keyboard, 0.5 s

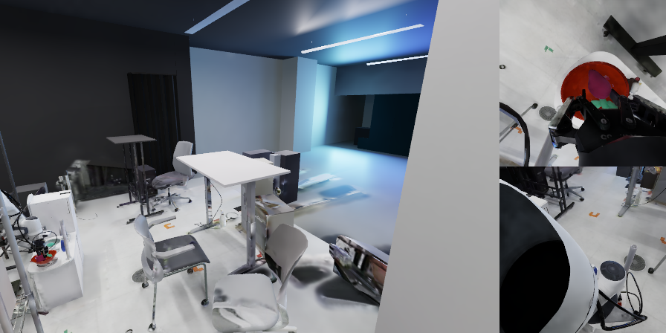R -1692 1194 1629, 1 100 1, -96 1 27, 60. Camera 1274, 0 26 97, 100 0 0

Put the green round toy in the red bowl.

> a36 r20 w53 i1 e8
